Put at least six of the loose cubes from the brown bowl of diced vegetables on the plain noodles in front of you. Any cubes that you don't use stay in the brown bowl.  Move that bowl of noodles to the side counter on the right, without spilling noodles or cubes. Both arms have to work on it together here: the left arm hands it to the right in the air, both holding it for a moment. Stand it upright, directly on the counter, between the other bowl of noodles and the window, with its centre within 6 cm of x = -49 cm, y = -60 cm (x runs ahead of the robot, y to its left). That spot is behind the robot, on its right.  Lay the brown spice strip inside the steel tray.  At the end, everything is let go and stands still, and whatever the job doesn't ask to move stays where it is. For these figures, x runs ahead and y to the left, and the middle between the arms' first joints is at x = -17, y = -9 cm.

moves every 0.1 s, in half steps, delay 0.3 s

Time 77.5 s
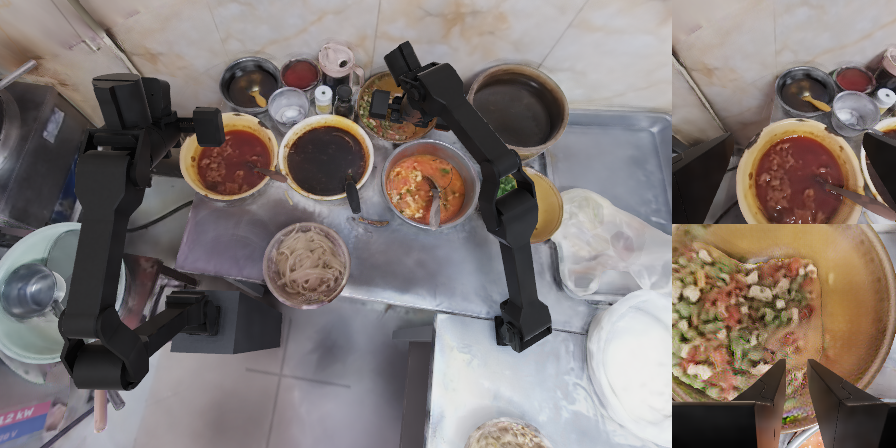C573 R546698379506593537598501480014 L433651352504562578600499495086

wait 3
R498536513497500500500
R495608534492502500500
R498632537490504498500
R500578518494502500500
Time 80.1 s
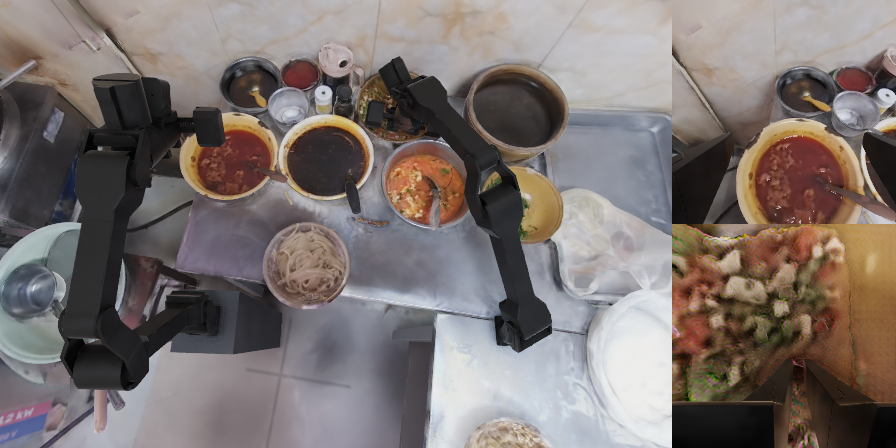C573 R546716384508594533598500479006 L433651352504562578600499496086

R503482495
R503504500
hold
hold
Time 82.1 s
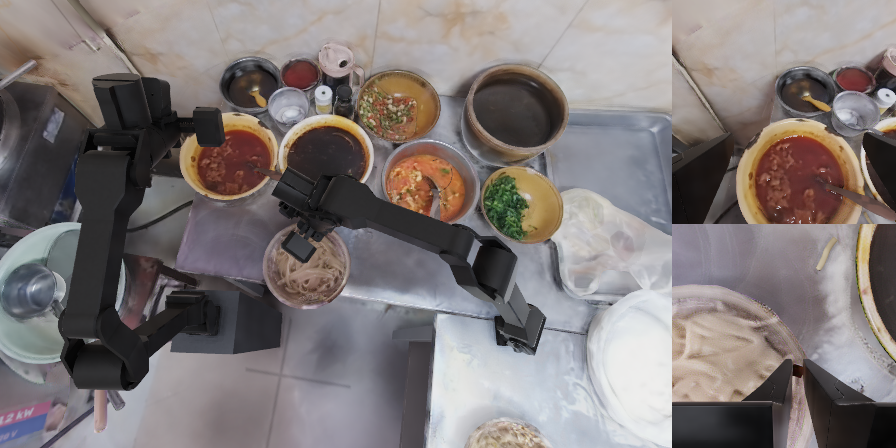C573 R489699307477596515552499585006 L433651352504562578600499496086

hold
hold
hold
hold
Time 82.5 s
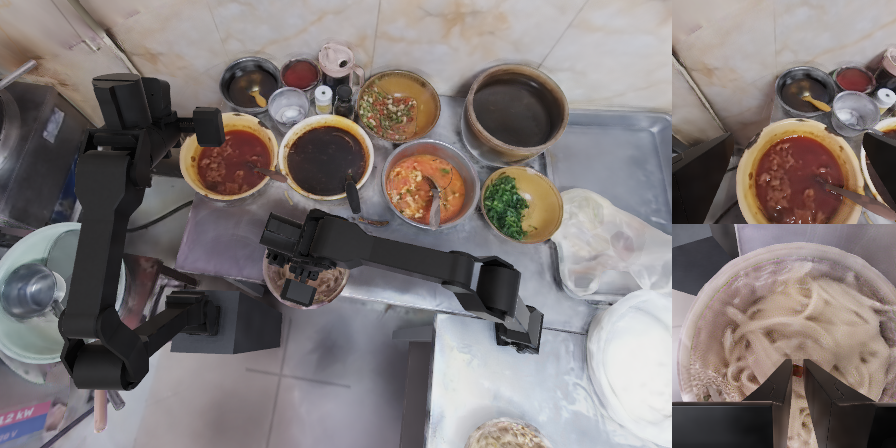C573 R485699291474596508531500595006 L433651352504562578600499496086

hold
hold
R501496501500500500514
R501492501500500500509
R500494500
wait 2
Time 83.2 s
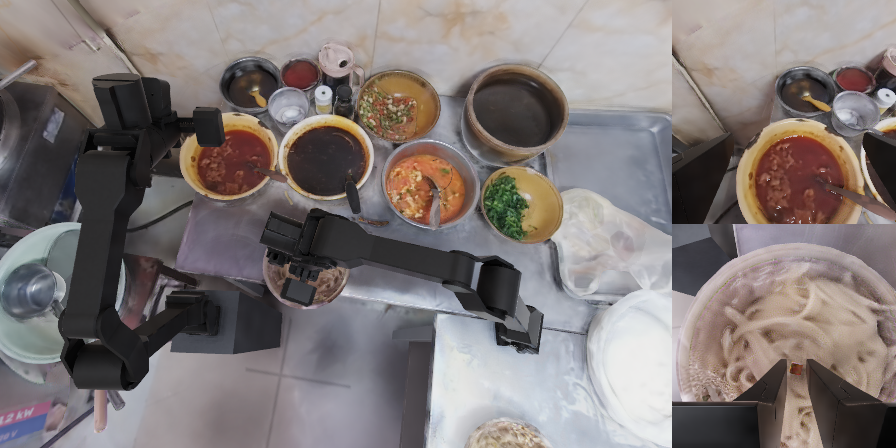C573 R485698291474596508531500595016 L433651352504562578600499496086

hold
hold
hold
R499500514500502500500
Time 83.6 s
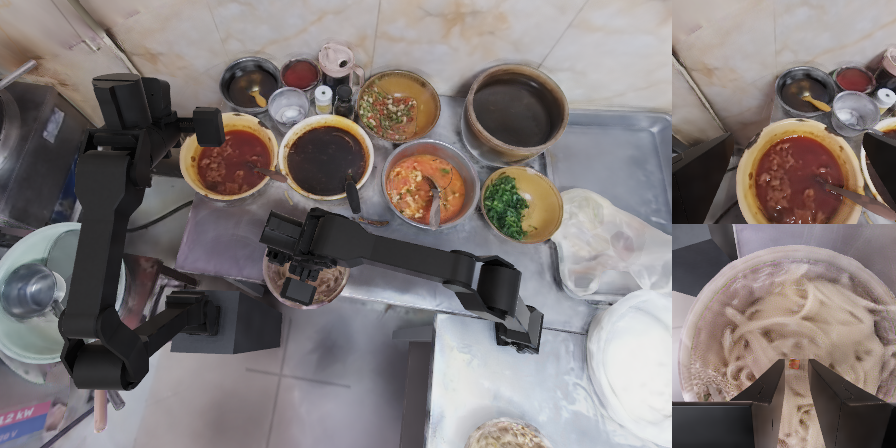C573 R485698291474596508532500595015 L433651352504562578600499496086

R505498554501512501500
R517498609501526504500
R533500661503540506500
R556500697504548507500
R584500717507554507500
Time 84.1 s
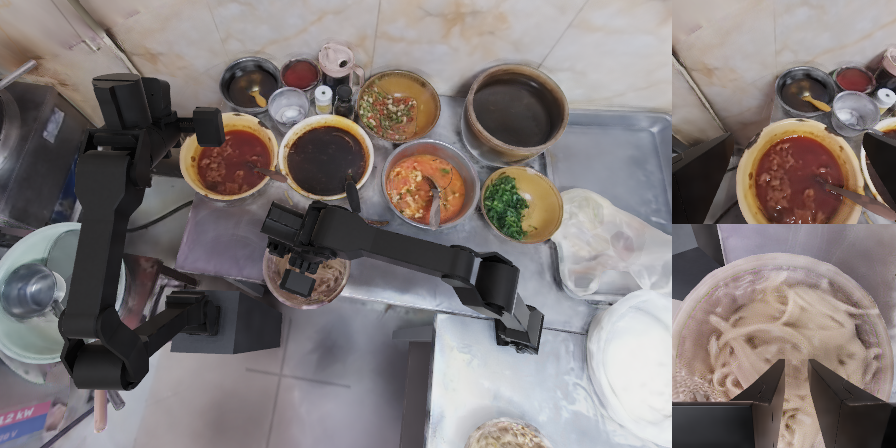C573 R486697298474596510537500593015 L433651352504562578600499496086

R613500726507556507500
R638500717508558506500
R656500701508556506500
R660502670508550506500
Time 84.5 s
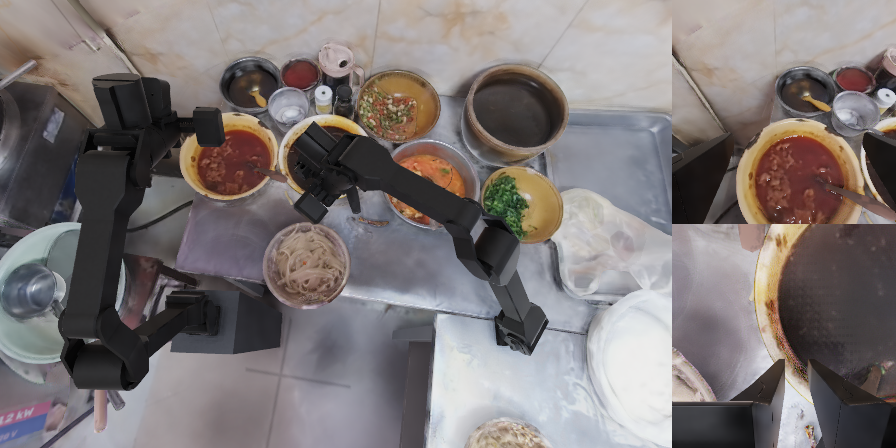C573 R499698338475594522566500575015 L433651352504562578600499496086

R651502636507544505500
R622502595505534503500
R574502552501520501500
R529500520500506500500
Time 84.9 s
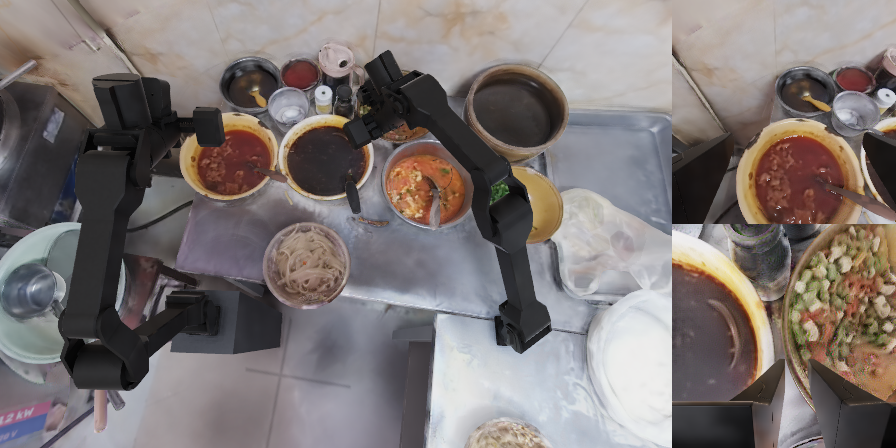C573 R530698376482592536589500546015 L433651352504562578600499496086

R503500503
hold
hold
hold
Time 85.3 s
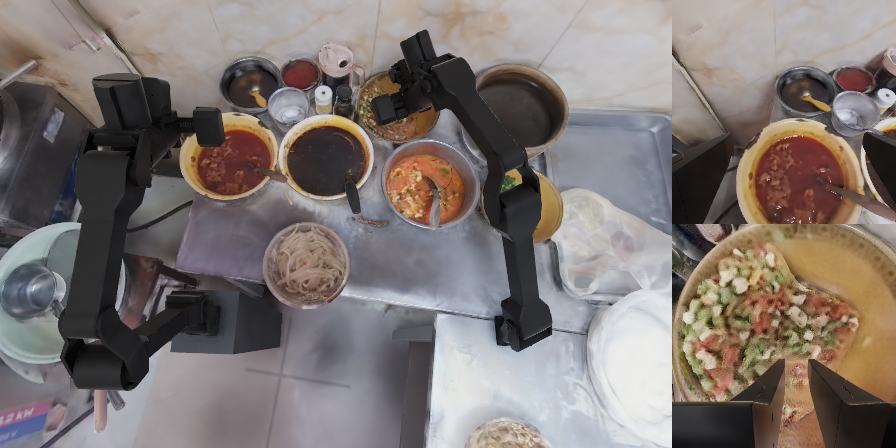C573 R543698386486591539594500534015 L433651352504562578600499496086

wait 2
R495536512
R491604535497502500500
R488624538
R495574518
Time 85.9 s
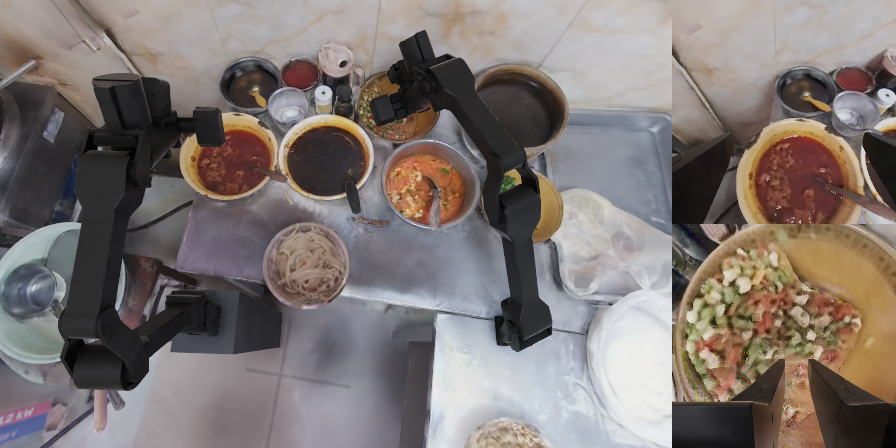C573 R543699386486591539594500535015 L433651352504562578600499496086

R498516504
R494492508
hold
R500504500
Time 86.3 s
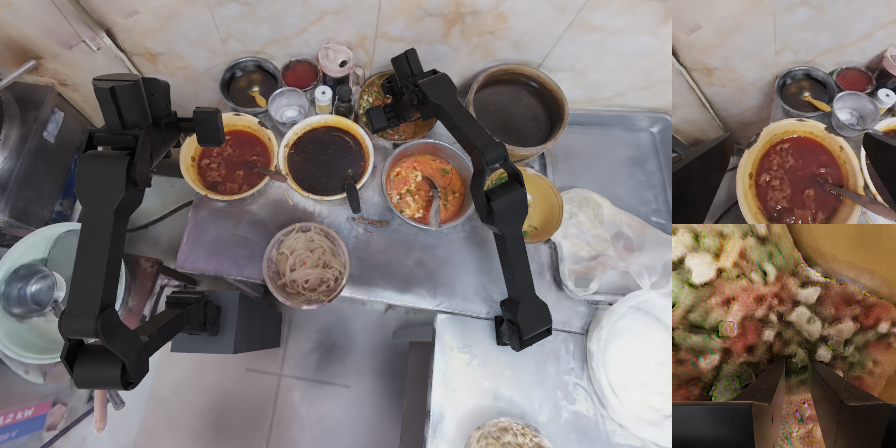C573 R542716390486592538594500534015 L433651352504562578600499496086

R497504500
R497504500
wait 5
R500500500499500499495
R501500501499500499495
R500500500500500500495
R501500499500500500495
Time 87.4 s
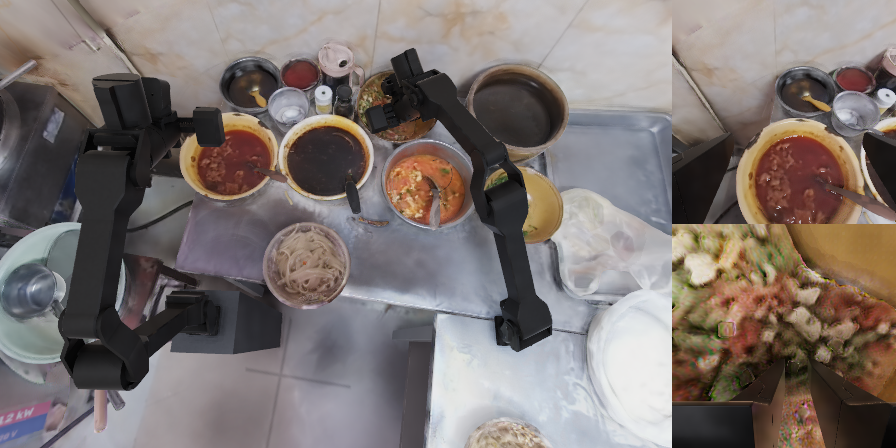C573 R541716391486591538594500534013 L433651352504562578600499496086

R501500499500500500495
R501500499500500500495
R501500499500500500495
R503464492500500500495
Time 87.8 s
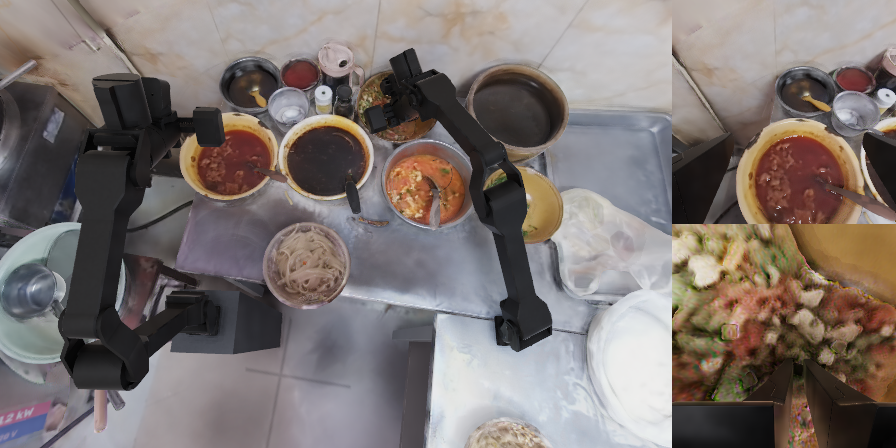C573 R541716391486591538594500534006 L433651352504562578600499496086

R509396471504500502509
R512372465507500502500
R505420479505498503500
R502480496
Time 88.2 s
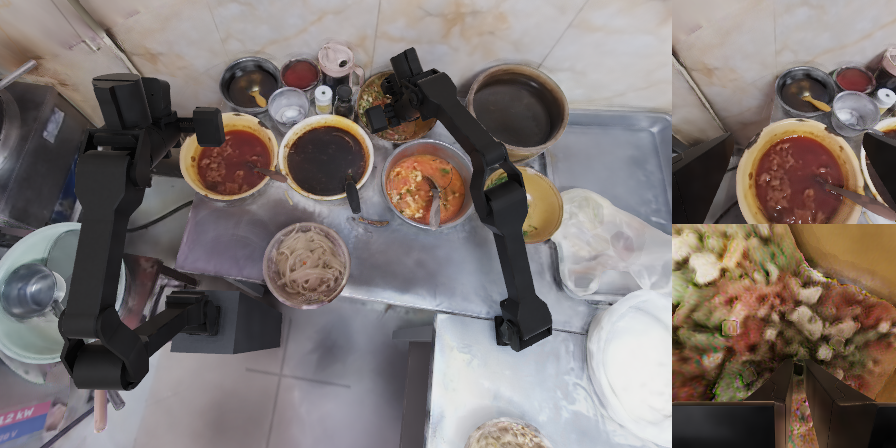C573 R542713389487592537594500534005 L433651352504562578600499496086

hold
hold
R500492503
R499492501
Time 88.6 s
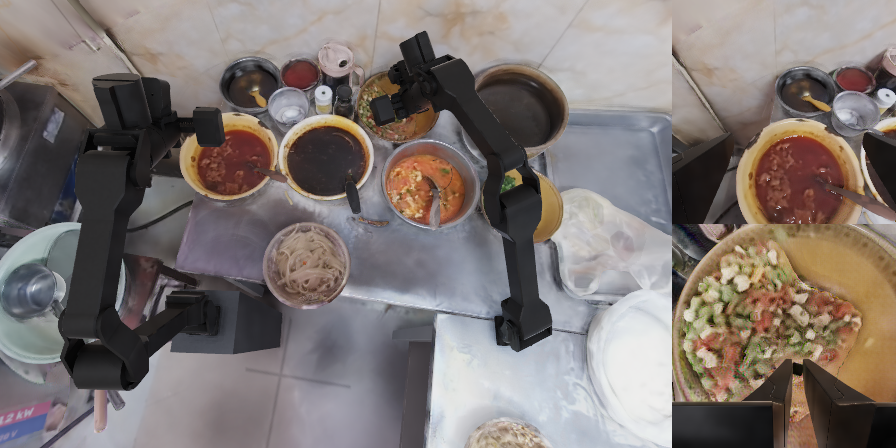C573 R543699386486591539594500534006 L433651352504562578600499496086

R500496500
hold
hold
hold
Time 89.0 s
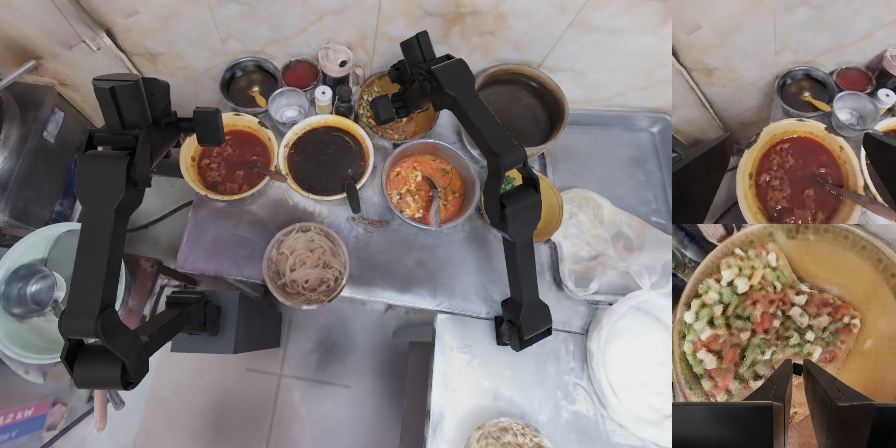C573 R543699386485591540594500534006 L433651352504562578600499496086

hold
R486498491500498500500
R447498464499488499500
R398502422495474497500
R357506379493460495500
R338502339493450495500
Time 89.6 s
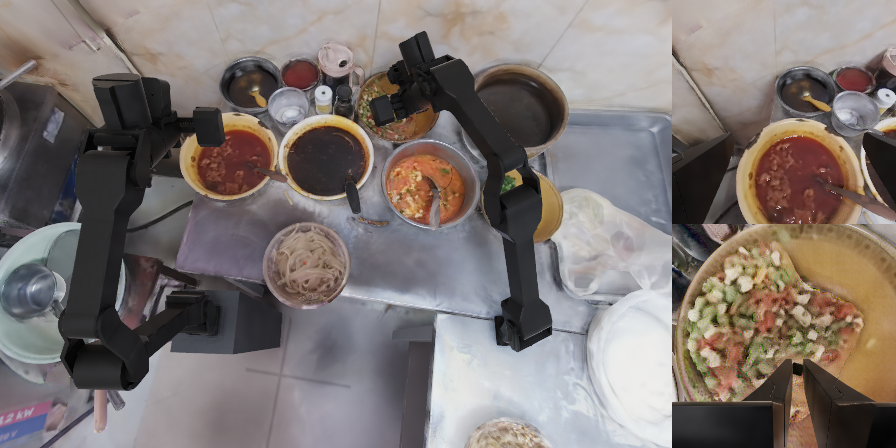C573 R541699385485591539593500536006 L433651352504562578600499496086

R335504304492444494500
R351504279493442493500
R376506268493442493500
R407506270493442493500
